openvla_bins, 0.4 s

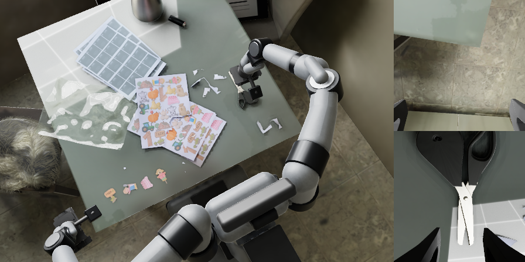R 178 -195 1397, 1 23 97, -93 36 -8, 36. L -405 338 1238, 0 24 97, 59 79 -19, 87. Camera 1391, 0 -24 -97

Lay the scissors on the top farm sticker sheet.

127 130 139 128 127 126 101 128 128 128 128 128 128 249
